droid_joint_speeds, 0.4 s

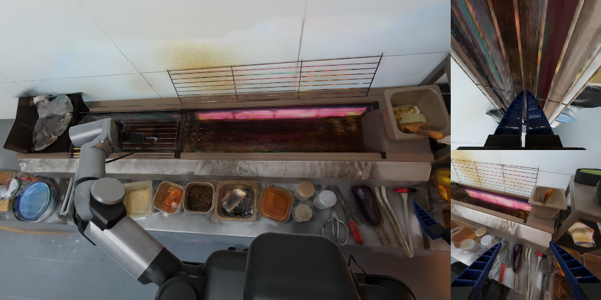R joints 61 -47 -70 -129 55 -58 44, 243 -421 296, 77 30 -56, 36 -93 -1, 102. L joints 78 142 45 -47 -51 -49 17, 468 628 183, 25 30 -92, -96 0 -26, 5. Camera 146 3 1054, 29 20 -94, 6 -98 -19

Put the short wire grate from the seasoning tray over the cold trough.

[0.00, 0.00, 0.00, 0.00, 0.00, 0.00, 0.00, 0.00, 0.04, 0.01, 0.01, -0.01, 0.00, 0.04, -0.01, 1.00]
